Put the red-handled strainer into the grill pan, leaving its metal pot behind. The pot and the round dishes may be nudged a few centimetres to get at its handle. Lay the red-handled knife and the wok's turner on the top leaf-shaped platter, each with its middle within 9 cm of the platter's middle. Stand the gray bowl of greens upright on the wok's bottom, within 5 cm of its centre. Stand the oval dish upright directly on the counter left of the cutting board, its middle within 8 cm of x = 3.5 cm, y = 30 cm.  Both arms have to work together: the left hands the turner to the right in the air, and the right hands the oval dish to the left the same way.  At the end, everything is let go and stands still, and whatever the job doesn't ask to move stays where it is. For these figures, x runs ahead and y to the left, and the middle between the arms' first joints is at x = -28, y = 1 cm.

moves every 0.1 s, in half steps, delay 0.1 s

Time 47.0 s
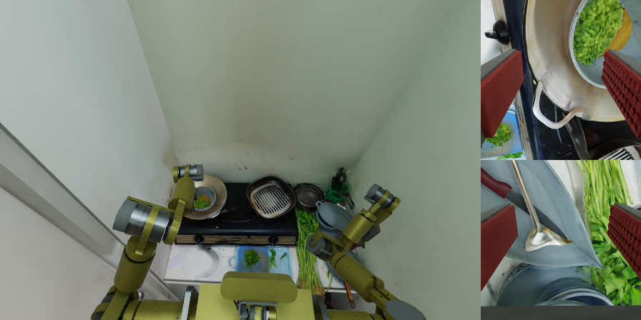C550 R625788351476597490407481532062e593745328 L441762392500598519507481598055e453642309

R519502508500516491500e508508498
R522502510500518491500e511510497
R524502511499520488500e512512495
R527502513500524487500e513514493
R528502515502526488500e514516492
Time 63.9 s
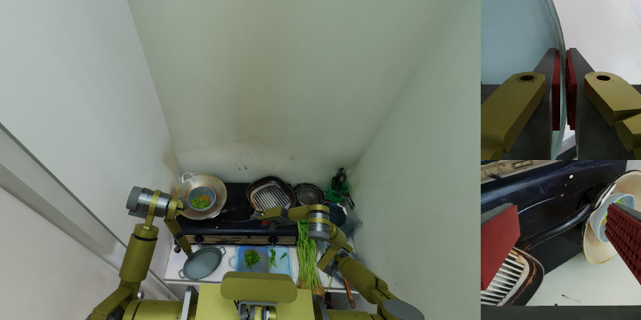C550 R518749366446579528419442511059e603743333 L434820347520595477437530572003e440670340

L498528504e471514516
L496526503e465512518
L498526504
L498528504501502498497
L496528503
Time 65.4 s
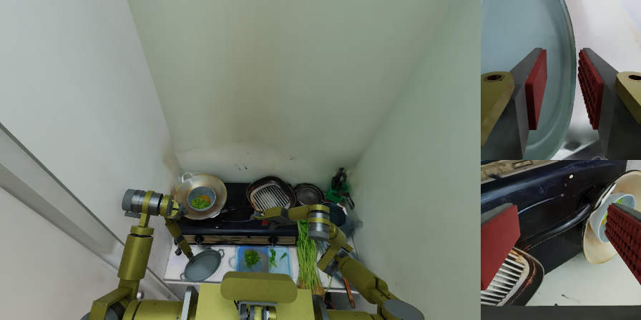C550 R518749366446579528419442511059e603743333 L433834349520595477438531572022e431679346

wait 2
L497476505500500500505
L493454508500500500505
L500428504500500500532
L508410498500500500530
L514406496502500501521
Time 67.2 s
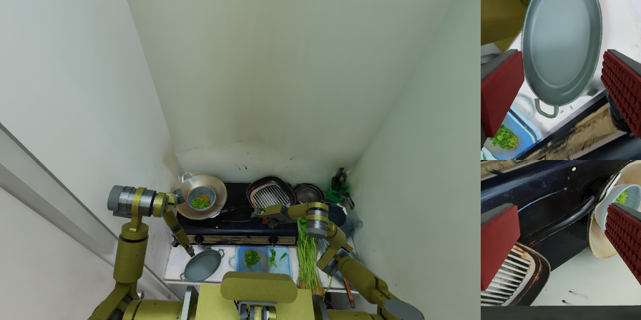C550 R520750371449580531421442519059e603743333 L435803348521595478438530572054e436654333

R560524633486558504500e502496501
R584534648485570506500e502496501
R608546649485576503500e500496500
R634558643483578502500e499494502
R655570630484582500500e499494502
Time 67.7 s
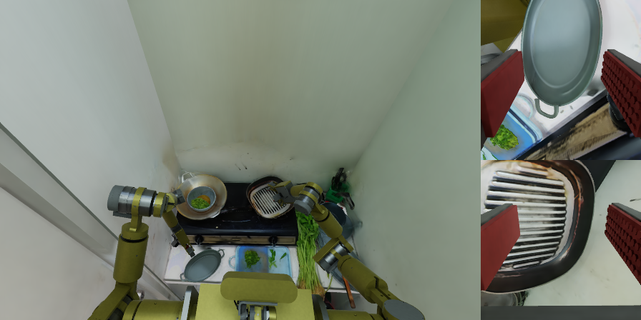C550 R542759409471584546453445569059e603742334 L435803348521595478438530572054e436654333

R668582605486580497500e499494502
R676590578486578492500e499494502
R676592550485572490500e496492503
R667588524486564488500e496494503
R654586502487558486500e499496502
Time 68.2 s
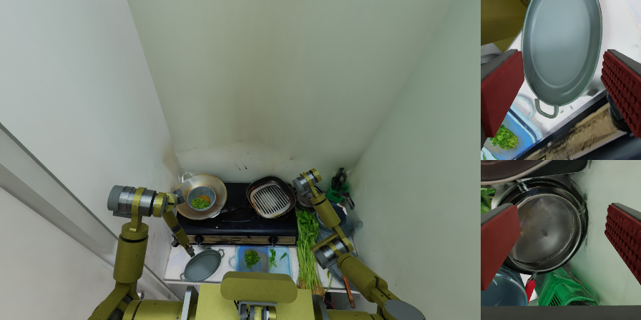C550 R589782432511590542512457589059e603740334 L435803348521595478438530572054e436654333

R634576488490550485500e500496500
R607566479491538488500e498498499
R584552475492528489500e498498499
R560538478494520490500e498498499
R532522488496512495500e497498501
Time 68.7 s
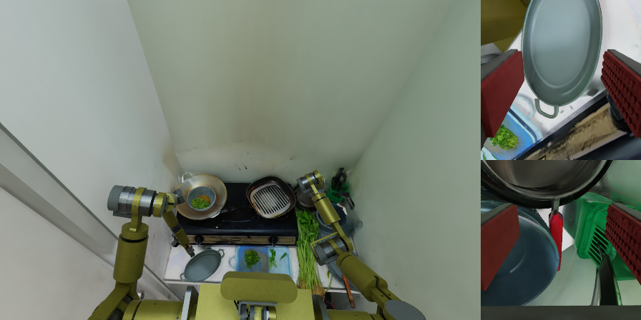C550 R620800428535590526541460582059e603739334 L435803348521595478438530572054e436654333

R509506496e499498502
hold
hold
hold
hold
R511506506500498500470
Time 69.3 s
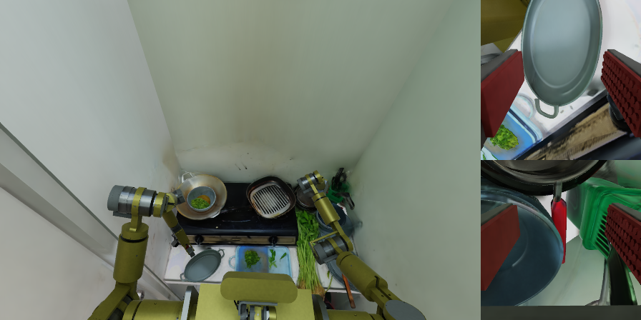C550 R622801427537590523544461581059e602739334 L435803348521595478438530572054e436654333

R520512509500496500470
R519510506500498500480
R519510508
R522512510500498500506e529498502
R524512511501496498500e533500502
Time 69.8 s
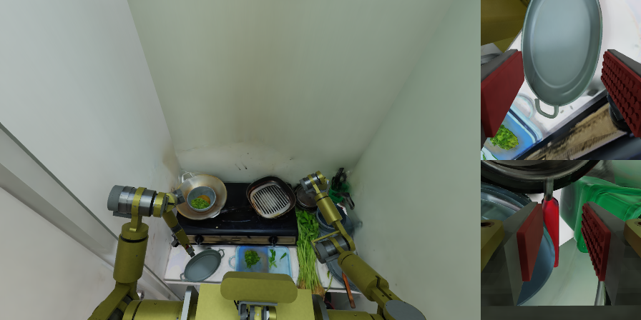C550 R626804430536590524542461582028e605738335 L435803348521595478438530572054e436654333

R525512509
R523510508500498500500
R517516507
R512524507
R511526506
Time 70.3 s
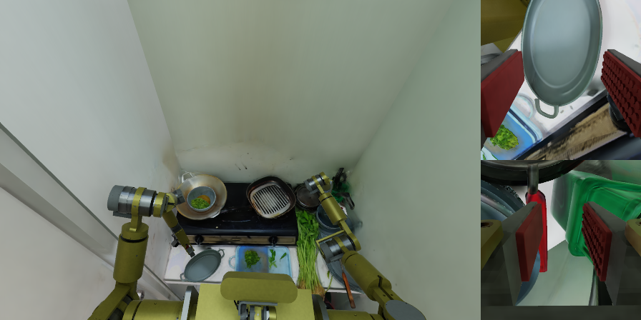C550 R631808432536590526540460583028e610738335 L435803348521595478438530572054e436654333

R511524506
R511522506
R501518494
R494516481
R494512485e516520491
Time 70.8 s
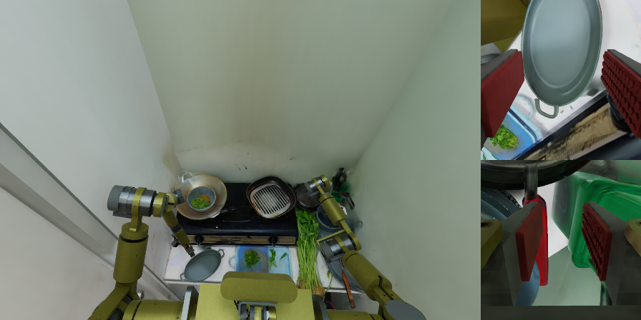C550 R633814433536590526540460583028e611738335 L435803348521595478438530572054e436654333

R493510487e518518492
R496512482
R494512485
R502516496
R507518504
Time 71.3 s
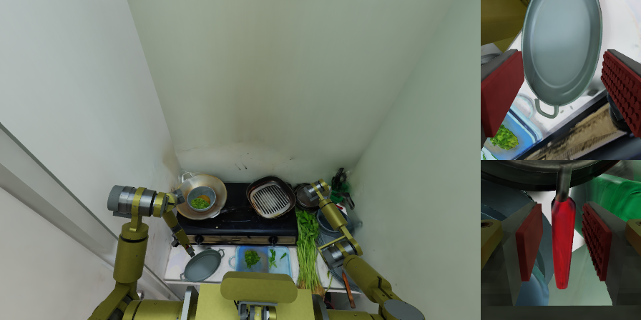C550 R631817429536590526540461583028e613744332 L435803348521595478438530572054e436654333

R509518505
R509518505
R507512504
R504508502
R502502501500500500472
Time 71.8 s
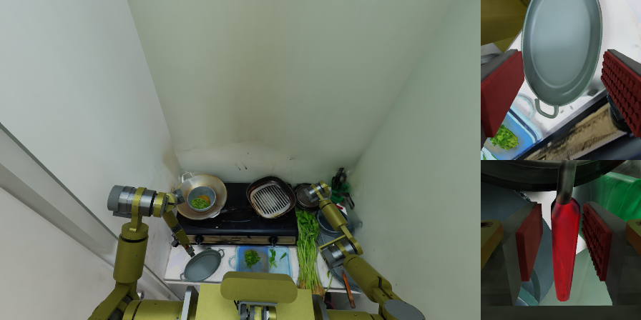C550 R633821430536590525540461583028e613743332 L435803348521595478438530572054e436654333

R500500500500500500472
R499500502500500500482
R500500500500500500483
R500500500500500500483
R498476499503504504490
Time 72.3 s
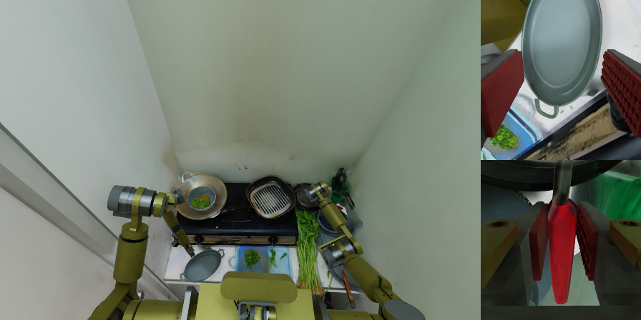C550 R633821430536590526541460582019e613743333 L435803348521595478438530572054e436654333

R496450498505508507490
R490436493506514510490e515496501
R486430483504520509490e507492504
R478428470504526505490
R467430460504530505490
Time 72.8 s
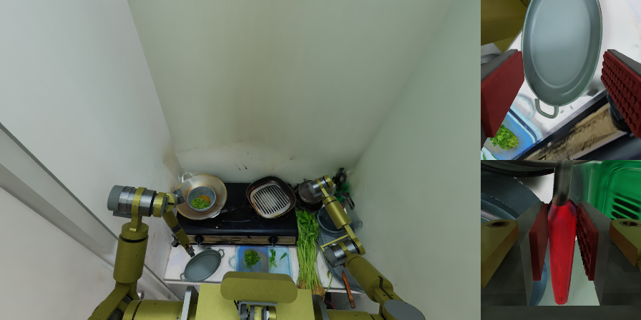C550 R631807426534591524554461575019e615742333 L435803348521595478438530572054e436654333

R463428459504528505490
R465424460504526505490
R471414470501518503490
R476402478502512501490e461460517
R483394486503506499490e467454519
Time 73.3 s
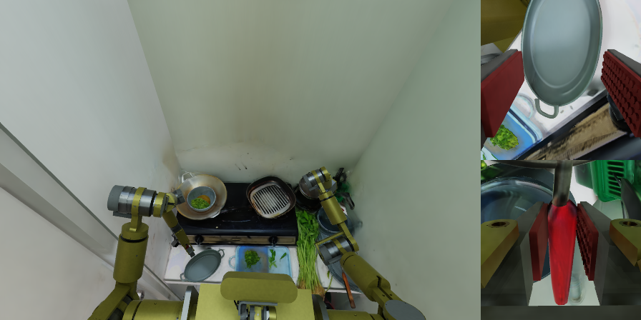C550 R623785416536592518570461559019e608738335 L435803348521595478438530572054e436654333

R482392490
R488408496
R492434498500500500490
R498466499
R500492500
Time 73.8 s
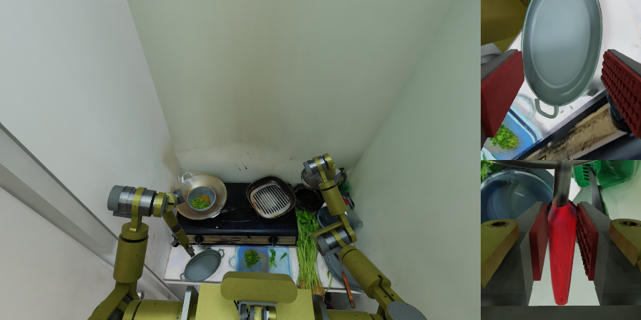C550 R621762413537591518571460558019e603727339 L435803348521595478438530572054e436654333

R500500500
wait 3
R486500508500494500490e497496501
R450498530502476496490e494492503
R404500548501456494490e488488505
R366506550500442491490e483482507
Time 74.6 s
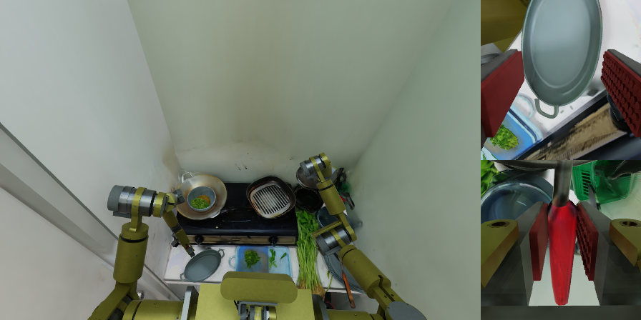C550 R613762417535591522563459566019e602725340 L435803348521595478438530572054e436654333

R344516540499436490490e481480506
R344532520494438490490e479480505
R359538503492444489490e478482504
R393536492492458493490e481488501
R439524492496476495490e490494501
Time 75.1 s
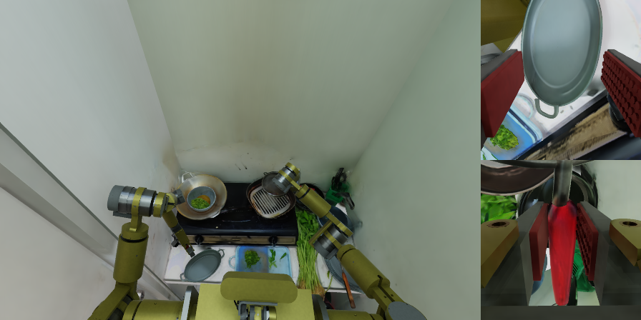C550 R573770424526590536515460590019e597721341 L435803348521595478438530572054e436654333

R478510495499492497490e497498501
R496502498
hold
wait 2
R499512502
R497524501
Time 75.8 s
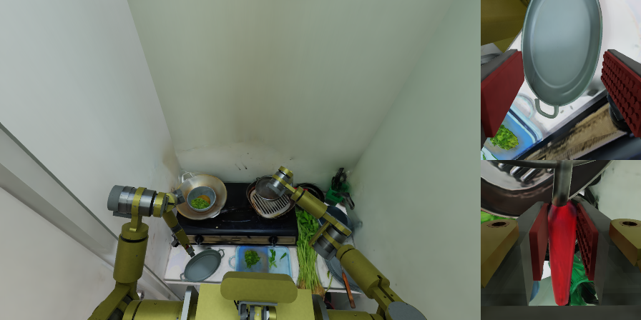C550 R567772423524590537507461592019e596720341 L435803348521595478438530572054e436654333

R496528498
R498524499
R498524499
R498526499
R498528499
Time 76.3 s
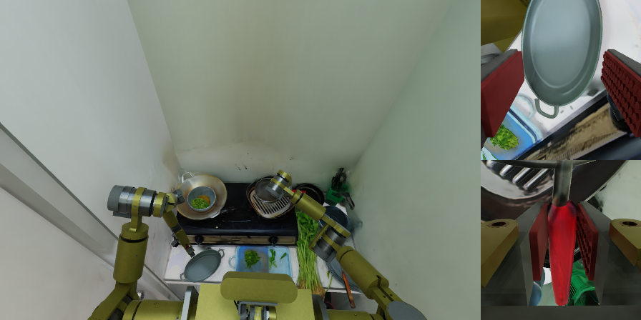C550 R566778423524590537507461592019e596723340 L435803348521595478438530572054e436654333

R497528501
R497528501
R498516499
R499508497
R500506500
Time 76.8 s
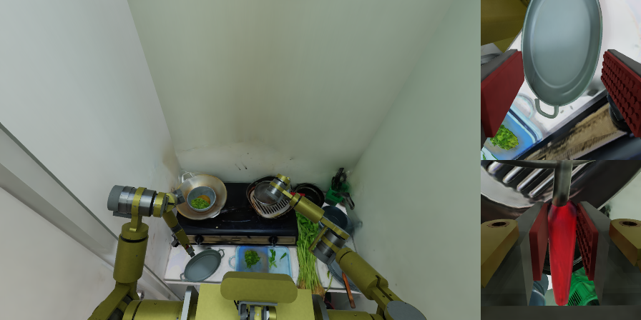C550 R566784423524590537507461592019e596726339 L435803348521595478438530572054e436654333

R500504500500500500519
R500502500500500500519
R500500500500500500517
R500500500500500500505
hold
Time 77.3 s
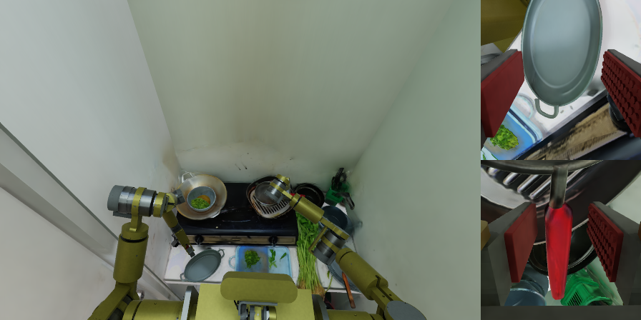C550 R566785423524590537507461592035e596726339 L435803348521595478438530572054e436654333

hold
hold
R497476489500500500507
R491454479500500500507
R506434469499498502525
R527422458500500500522
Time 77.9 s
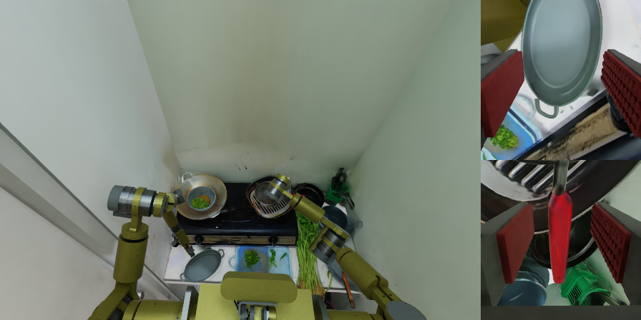C550 R566779420524590536507461592044e596726340 L435803348521595478438530572054e436654333

R535420457502500501515
R540420456
R533438468
R523456478
R511478488
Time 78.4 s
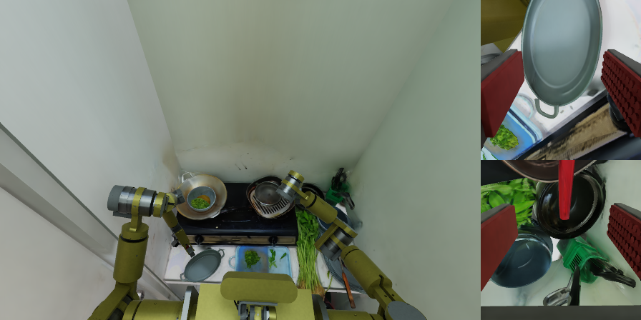C550 R574760409524590537507461592061e603724341 L435803348521595478438530572054e436654333

R501494498
hold
hold
hold
hold
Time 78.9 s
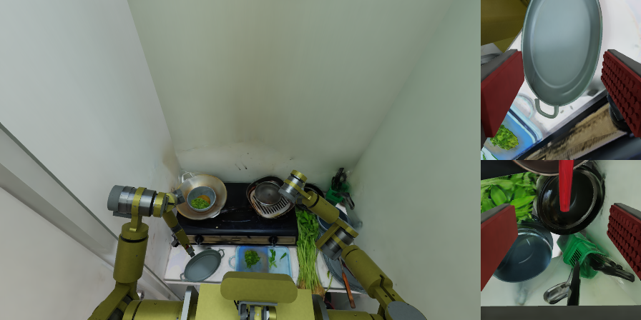C550 R575758408524590537507460592061e604723341 L435803348521595478438530572054e436654333

hold
hold
hold
hold
hold
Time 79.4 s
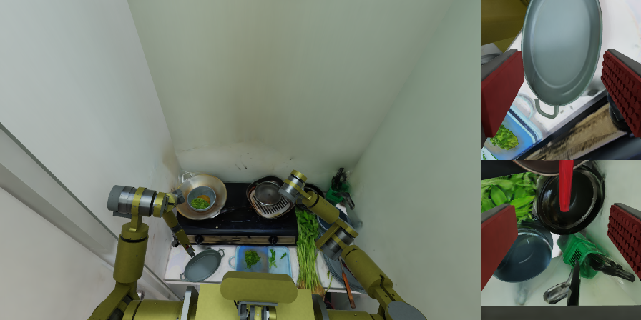C550 R575758408524590537507460592061e604723341 L435803348521595478438530572054e436654333

hold
hold
hold
hold
hold
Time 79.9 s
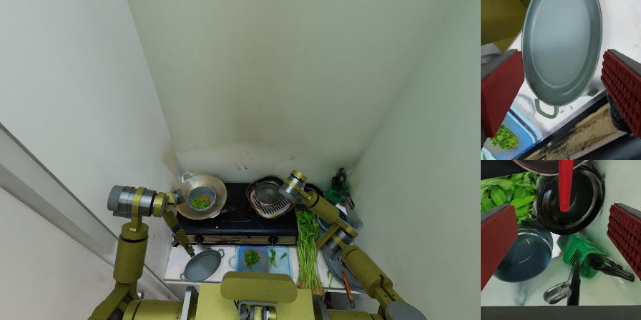C550 R575758408524590537507460592061e604723341 L435803348521595478438530572054e436654333

done
